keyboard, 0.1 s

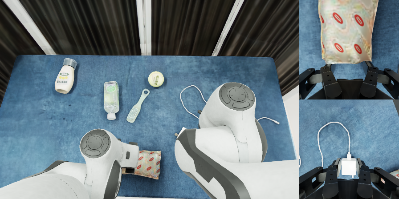R 163 725 174, 0 100 -1, -53 -1 -85, 32. L -135 821 104, 0 100 0, -9 0 -100, 56. Camera 843, -2 92 39, 100 2 0

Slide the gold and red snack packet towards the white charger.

L> d2 r1 s1 q1
